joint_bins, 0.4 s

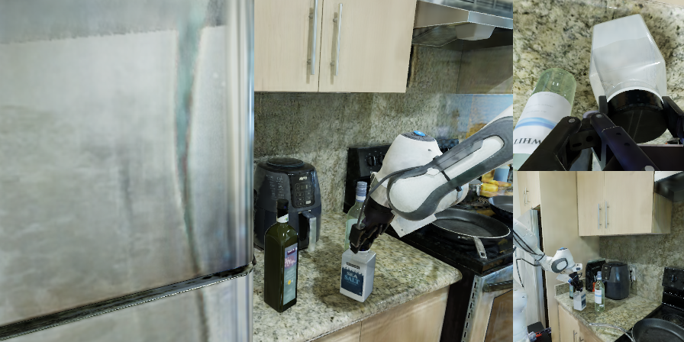R joints 8 -28 3 -163 0 156 -2, 424 74 167, 33 4 -94, -19 98 -3, 54. Camera -171 641 575, 89 -37 -24, -39 -92 0

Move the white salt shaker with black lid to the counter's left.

128 134 128 126 128 135 128 39
